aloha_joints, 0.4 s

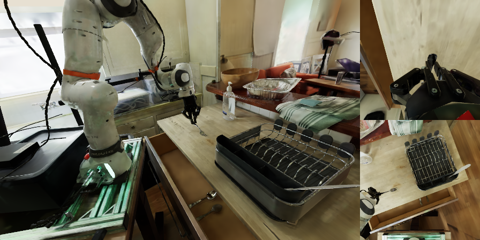R joints 52 18 -16 -136 -14 149 119, 414 267 81, 7 -19 -98, 94 35 0, 20. Camera 282 -537 497, 6 90 -44, 99 -11 -11
[0.913, 0.313, -0.276, -2.367, -0.253, 2.601, 2.079, 0.22]

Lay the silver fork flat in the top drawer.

[0.899, 0.300, -0.267, -2.370, -0.246, 2.595, 2.066, 0.00]
